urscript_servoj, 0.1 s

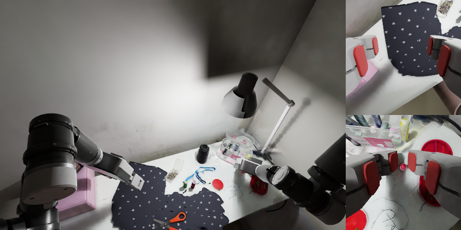R joints -12 74 114 105 22 -63 -18, 439 -358 22, 48 -21 -85, -43 -90 -2, 24. L joints -110 -115 156 -118 0 141 -49, 338 169 133, 20 -7 -98, -37 -93 -1, 106. Torso joints 117. Base. Camera 77 -1 757, 69 -2 -72, -1 -100 1
servoj([-0.2016, 1.2974, 1.9913, 1.8408, 0.3773, -1.0979, -0.3147]) # right
rq_move(197) # right
servoj([-1.9253, -2.0156, 2.7274, -2.0561, 0.0029, 2.4606, -0.8512]) # left
rq_move(0) # left
set_torso([0.117])
set_base([0.000, 0.000, 0.0000])

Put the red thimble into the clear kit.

servoj([-0.2098, 1.2986, 1.9908, 1.8316, 0.3748, -1.0962, -0.3125]) # right
rq_move(5) # left
set_base([0.000, 0.000, -0.0001])
